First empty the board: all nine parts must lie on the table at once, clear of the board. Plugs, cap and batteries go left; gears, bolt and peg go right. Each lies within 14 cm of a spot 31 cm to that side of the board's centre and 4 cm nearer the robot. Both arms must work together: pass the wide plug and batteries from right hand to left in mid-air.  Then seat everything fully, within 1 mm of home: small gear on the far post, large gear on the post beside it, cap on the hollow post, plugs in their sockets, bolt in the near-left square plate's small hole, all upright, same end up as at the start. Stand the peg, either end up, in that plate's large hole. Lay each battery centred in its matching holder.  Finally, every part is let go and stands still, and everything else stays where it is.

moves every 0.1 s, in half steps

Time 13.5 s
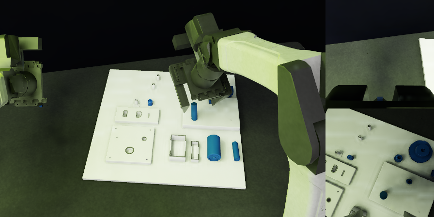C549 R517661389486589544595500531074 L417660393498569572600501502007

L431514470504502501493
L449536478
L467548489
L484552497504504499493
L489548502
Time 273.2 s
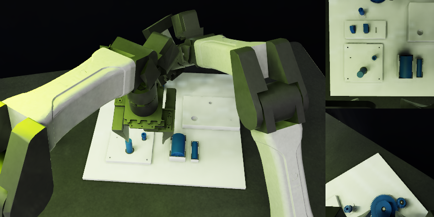C549 R490669422439563548565506576044 L485655358503595531600500492074

R536476505504520493500
R536482505504518493500
R535478509505518493500
R534468513507518493500
R531462516509518496500
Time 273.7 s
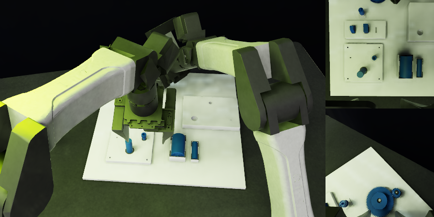C549 R494670421446567551571504570044 L485655358503595531600500492074

R527460516511516496500
R526462513509514498500
R522466513509510498500
R518466514509508498500
R516468513509508498500
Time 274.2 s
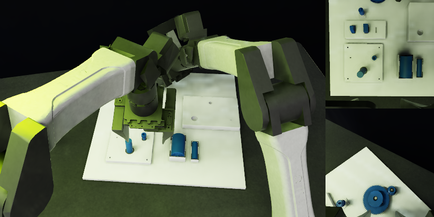C549 R496669422449567553574503567044 L485655358503595531600500492074

R514466511508506500500
R512466511508506500500
R512466511508506500500
R510470510508504500500
R509480508506504499500
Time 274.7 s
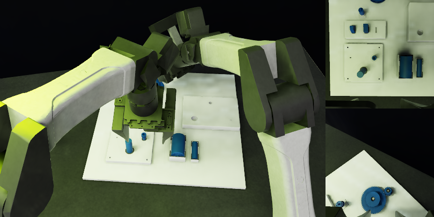C549 R498665423450565557575501566044 L485655358503595531600500492074

R503494505
R502506500
R500510498
R498508498
R498506500
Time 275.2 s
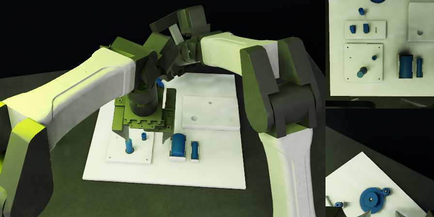C549 R498664423451565558576500565044 L485655358503595531600500492074

R498506500
R498506500
R498506500
R498504500
R498506500
R498504500
R496504499500494500500
R494506499500490500500
R490506498500480502500
R486506497500474502500
R484508499500464500500
R482510498500458500500
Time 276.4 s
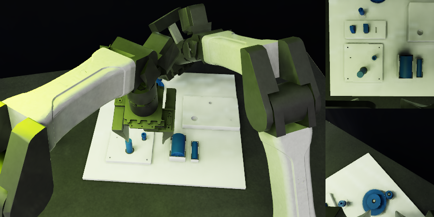C549 R496663424444563554568499573044 L485655358503595531600500492074

R481514494498452500500
R480520488496448499500
R480520486496446499500
R479522482496446499500
R482522478494452499500
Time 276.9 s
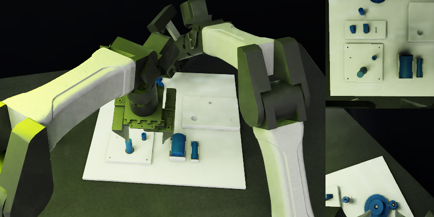C549 R493664425431561537546497589044 L485655358503595531600500492074

R484520477494456499500
R490520478492466498500
R494518480492474500500
R500518482492484500500
R501518486494488501500
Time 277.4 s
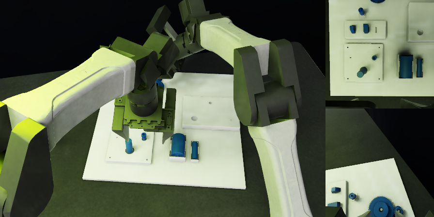C549 R491664423425562525531498595044 L485655358503595531600500492074

R502516490494492499500
R502516492494494499500
R503514495
R503508496
hold
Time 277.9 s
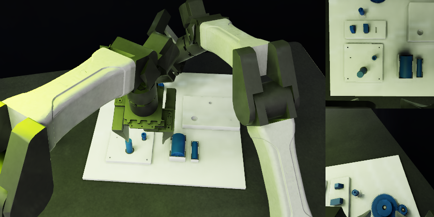C549 R491667422425563521528501596044 L485655358503595531600500492074

R499496504
R497494504
R498496502
R500500502
hold
R495506503
R491512504
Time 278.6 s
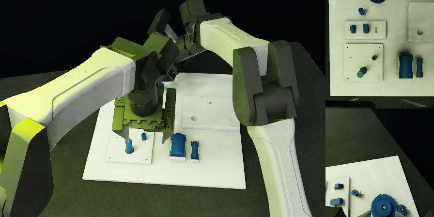C549 R491666422425563521528501596044 L485655358503595531600500492074

R488522508
R486526509
R489520512
R490514510
R490510510506502501500
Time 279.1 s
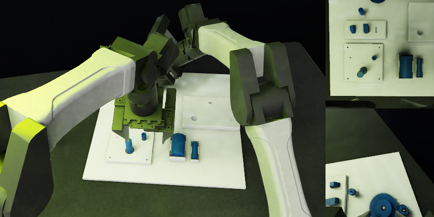C549 R491671423425563520528502596044 L485655358503595531600500492074

R490508510505502503500
R491516506
R494524501
R495528495
R495528493
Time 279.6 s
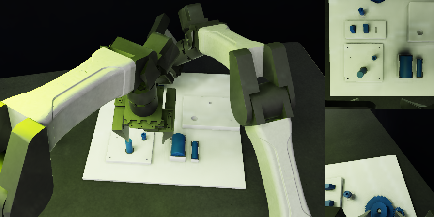C549 R490671425425562523528499596044 L485655358503595531600500492074

R495524493
R495520493
R495520493
R495518493
R495516493
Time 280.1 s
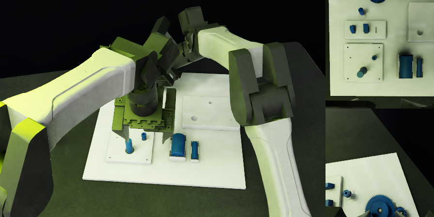C549 R490673424425562522528500596044 L485655358503595531600500492074

R495508497
R494504499
R496500499
hold
hold
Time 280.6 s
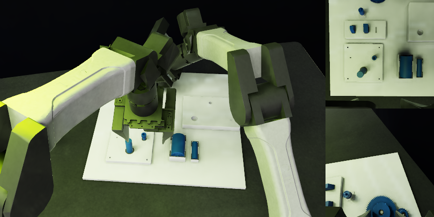C549 R489674424424562522528500596044 L485655358503595531600500492074

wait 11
R500500500505498497500
R500498500509494496500
R498496498511492496500
R496492499515488495500
R494486501517488495500
R493480505519488496500
